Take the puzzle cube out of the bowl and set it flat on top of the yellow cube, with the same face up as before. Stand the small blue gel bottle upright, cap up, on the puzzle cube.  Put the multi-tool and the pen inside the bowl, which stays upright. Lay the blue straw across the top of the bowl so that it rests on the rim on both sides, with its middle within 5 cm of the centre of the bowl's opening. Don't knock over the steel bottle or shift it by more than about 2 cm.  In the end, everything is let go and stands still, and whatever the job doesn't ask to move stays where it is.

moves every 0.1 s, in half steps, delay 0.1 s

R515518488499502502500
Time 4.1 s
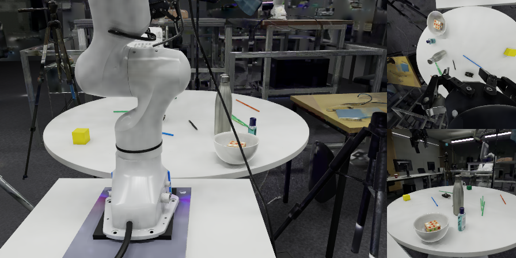C520 R477524544522597510403522499087e464453417

R530536479
R558570459498508506500
R581594445500510507500
R599612433501514510500
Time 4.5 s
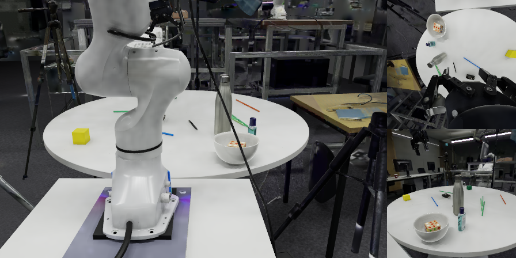C520 R481530541521598507402521502087e465454417

R603620426501514510500
R602622421501514510500
R601620422502514511500
R601618422502516511500
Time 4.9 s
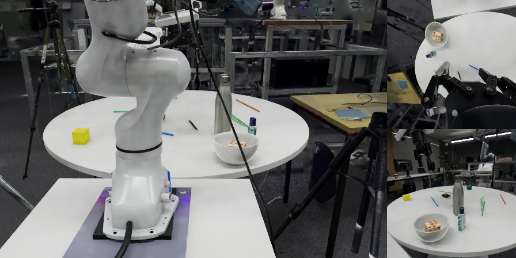C520 R496548531515599503402515511087e466454415

R602616424502516511500
R604616425501516510494
R606618426501516510494
R609618428501516510495
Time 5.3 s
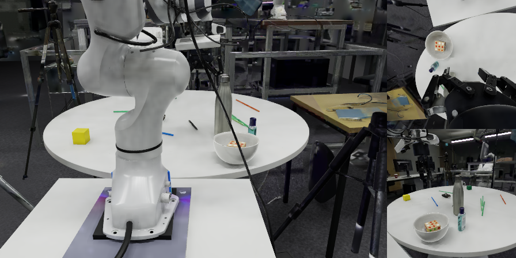C520 R511566519508600501403507522083e467454416

R614618428501516510500
R612612430500514507500
R611608432500512507500
R586594449499508504500
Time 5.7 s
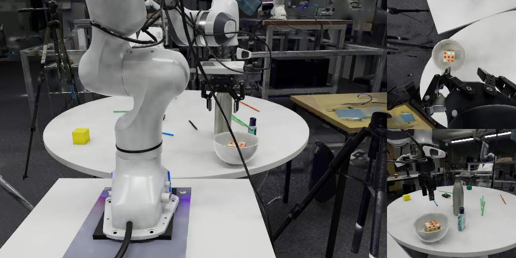C520 R527583508502600500405502531081e472452425

R567584463
R541554484
R525530498
R516510505
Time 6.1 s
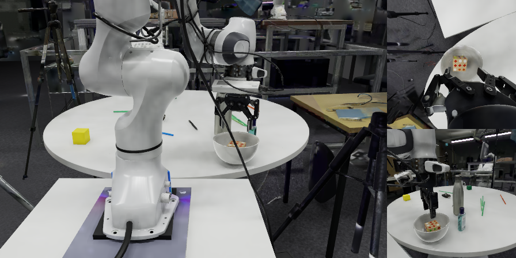C520 R536595501500600499406500534081e477452435

R513500509
R511496509
R511496509
R510498507
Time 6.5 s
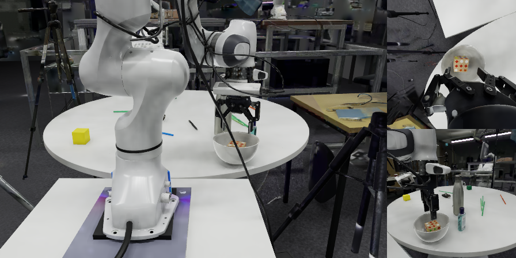C520 R537595501500600499406500534081e478453437

R507500504
R504500501
hold
hold
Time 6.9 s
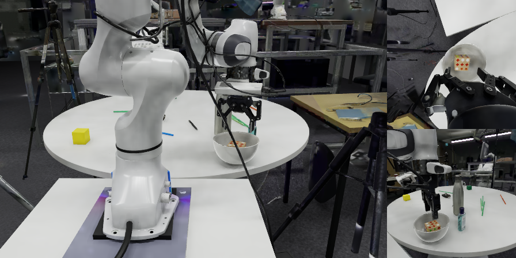C520 R538595501500600500406500534081e478453438

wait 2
R497520501
R496540499
R494564498499502502500
R493582496
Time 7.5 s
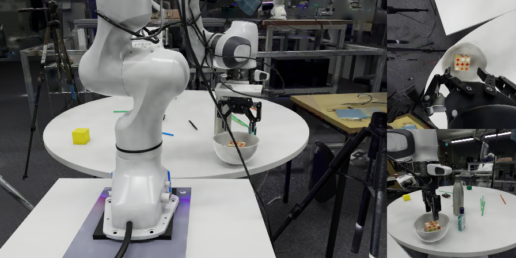C520 R538597502500600501406500534081e479453440

R495576492
R498566492
R500542493
R498522499
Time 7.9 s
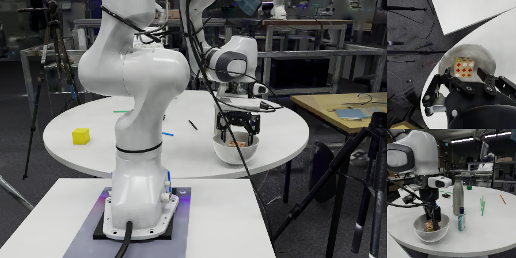C520 R537608501500600500406500535081e481455452

R498506503
R496500507
R494498506503500499460
R492500505502500501460
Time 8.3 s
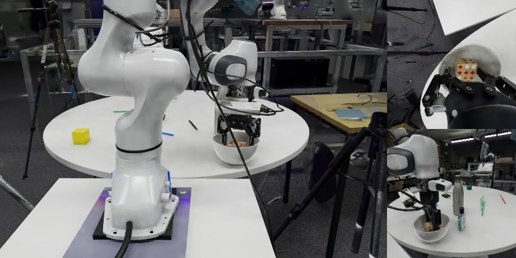C520 R538609501500600499406500535079e482456455

R493500503502500501460
R496500499500500500460
R498500496500500500460
R501500496500500500460
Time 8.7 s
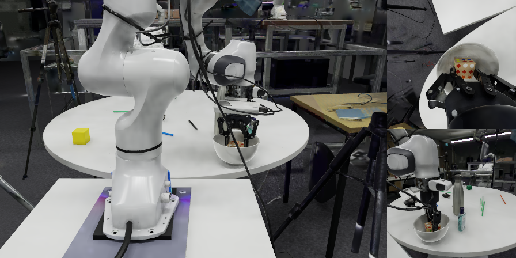C520 R537609502500600500406500534054e482456455

R501474496500500500460
R501450496500500500460
R497400498
R489356498
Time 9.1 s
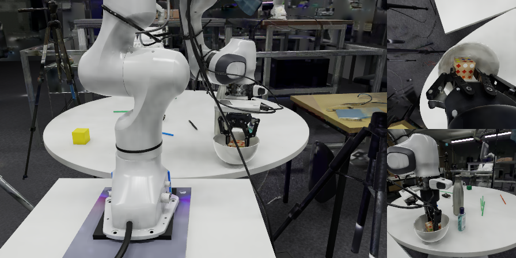C520 R538607502501600499405502533054e481455452

R455342507502504504490
R424346515503506502490
R375386523
R340428529
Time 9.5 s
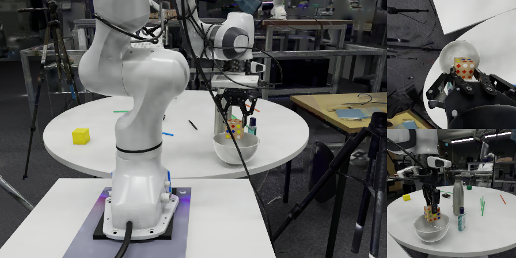C520 R533588506500600501406500533054e476452432

R319468528497500501490
R315490527
R317502528496496502490
R317506531496496502490
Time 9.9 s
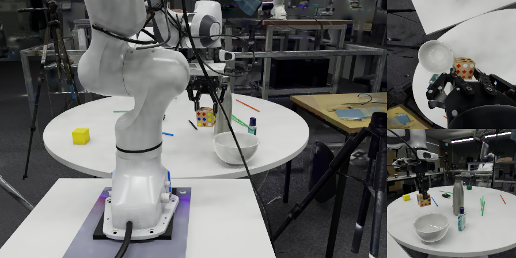C520 R508582513501600501405501531054e469453420

R320510535496494502490
R320512538499494502490
R322514542499494502490
R323518545499494502490
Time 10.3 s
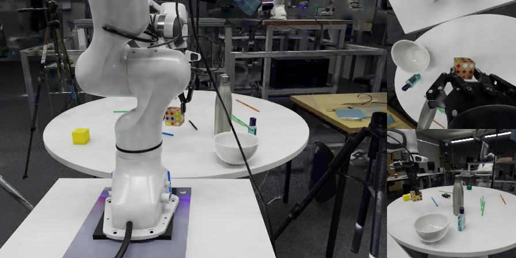C520 R481584519500600501403500526054e468453421

R325522548497492501490
R326522554497492501490
R325522560497492501490
R324524562497492501490
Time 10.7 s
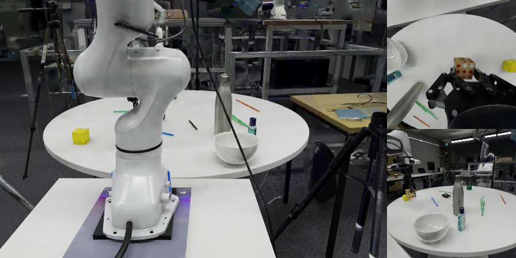C520 R455586525500600502402500519054e466452428

R323526563496492499490
R320526564494494501490
R319526566494494501490
R319528566494494501490
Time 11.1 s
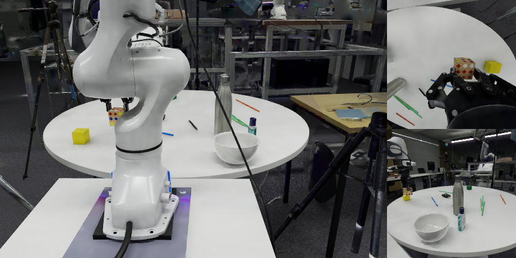C520 R430588532500600502401500512054e461452442

R327528564496496499490
R337530563497496498490
R363530556496498495490
R383532551496500495490
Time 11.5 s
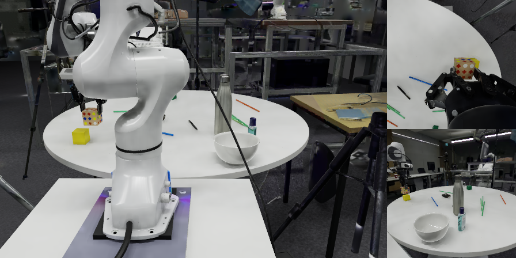C520 R404590540498600502400498508054e454456456

R424534536494502494490
R453536524494502494490
R479528515495502492490
R493516507497502493490
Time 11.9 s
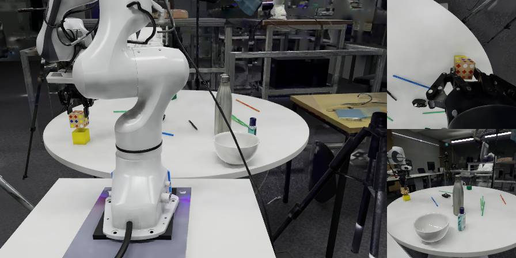C520 R392595545497600501400497507054e450460466

R495506504498502492490
R499500502498502492490
R499500502500504493490
R500500500497504493490
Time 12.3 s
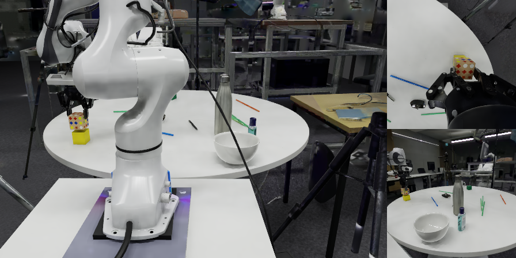C520 R391596546497600501400497507054e449462468

R499502497497502493490
hold
hold
R504500501
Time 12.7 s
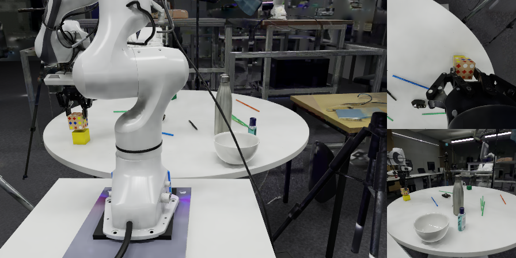C520 R391596546500600500400500508054e448462469

R504500501
hold
hold
hold
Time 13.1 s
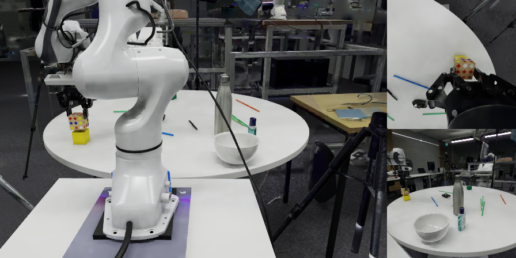C520 R391597546500600500400500508054e448462469

hold
R499510502
R498520503
R497520505
R496516507
R495508508
R495504508
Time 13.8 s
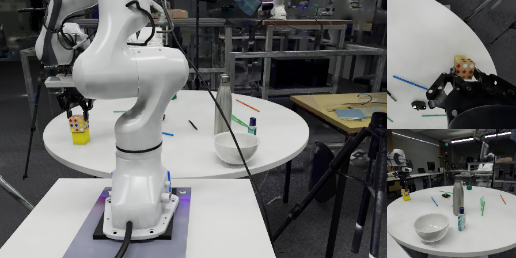C520 R392599546501600499400501507054e447463470

R496502507503502502522
R497502505503502502522
R495502504503500502522
R496502502502500501515
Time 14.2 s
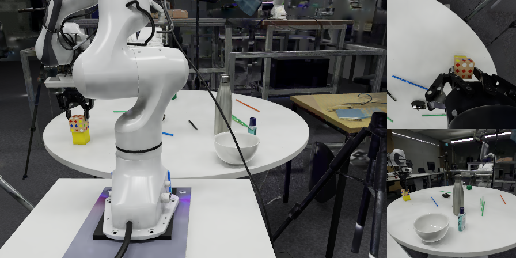C520 R391599546501600499400501508065e447463470

R500476500502500501507
R501448498
R541426496
R581412486498504499500
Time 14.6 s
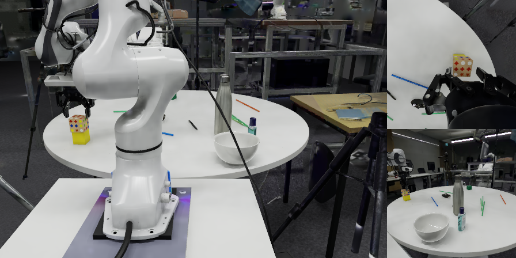C520 R390597548500600501400500508076e448462469

R636422474496506499500
R673436462494506501500
R693454454494504501496
R697464447494504501500
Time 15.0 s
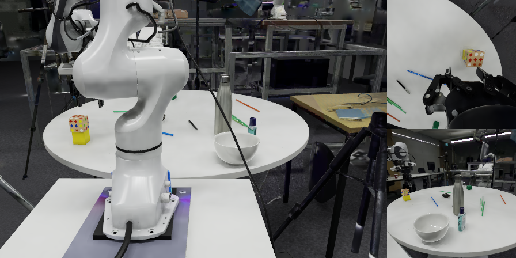C520 R407587550501600502401500512076e454458461

R692470444494504501495
R686472442496506502500
R680476443495506504500
R677476444495506504500
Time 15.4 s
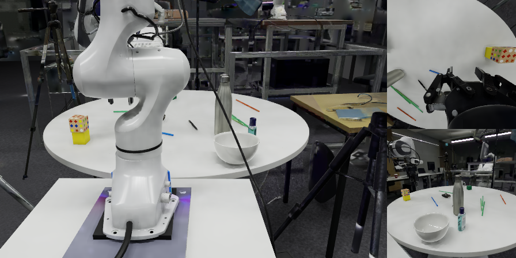C520 R436584547502600502401502517070e461454451

R675478447497506505500
R674480449497506505500
R673482451497506505494
R672484452495506504494
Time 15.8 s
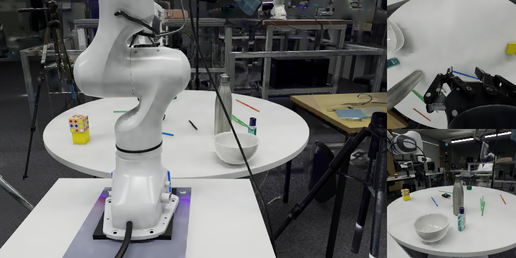C520 R465582544501600502403501523069e466452444

R671486454496506502495
R670488456496506502500
R669490457496504502500
R670488463496504502500
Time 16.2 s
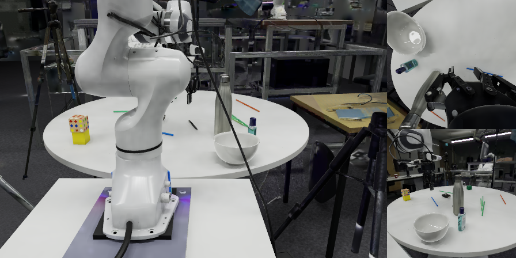C520 R492581540501600502404500529063e470452441

R671490468496502502500
R672494474494502501500
R675502478493502503494
R675508480493502503494
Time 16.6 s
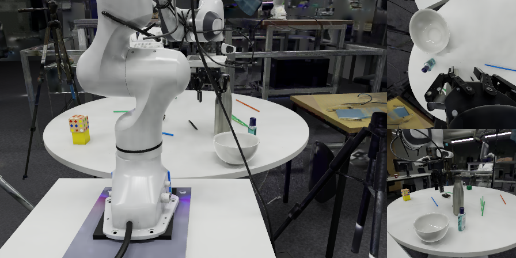C520 R519579536502600503406501534062e474453443

R668514483494502506495
R661520488494502506500
R629528493496500507500
R599534498496498507500
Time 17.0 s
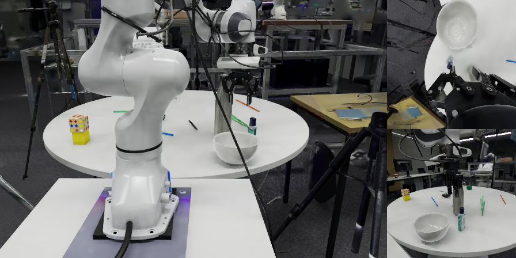C520 R546581532503600502407503537056e479455452

R553528503497496508500
R523518505497496508500
R501506506499496509500
R495500504502496508500
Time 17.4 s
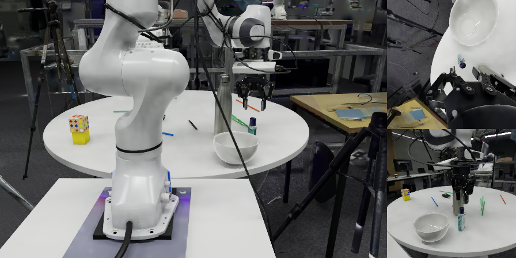C520 R556585532504600500407504538056e483458460

R492496502502496508500
R490496501502496508500
R491496499500496507500
R494498498
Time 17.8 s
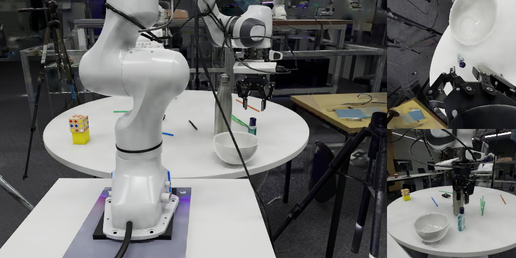C520 R556585532502600500407502537056e483458461

R496498499
hold
hold
hold
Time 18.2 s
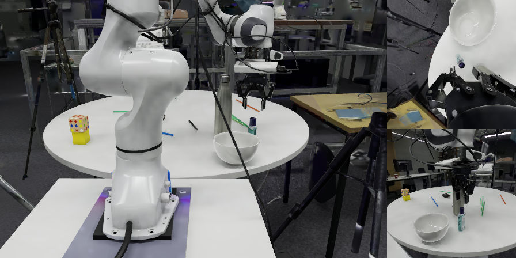C520 R556585532500600500407500536056e483458461

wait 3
R498518499
R498536499
R498556499
R501572498
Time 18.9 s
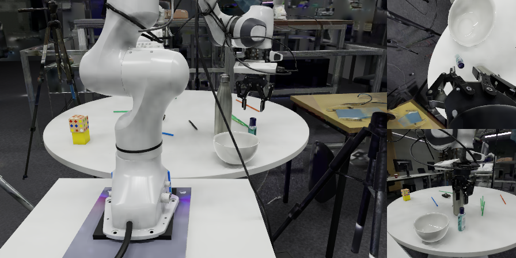C520 R555586532499600500407499536056e484459462

R504570501
R507562500
R507542500
R509524501503500495500
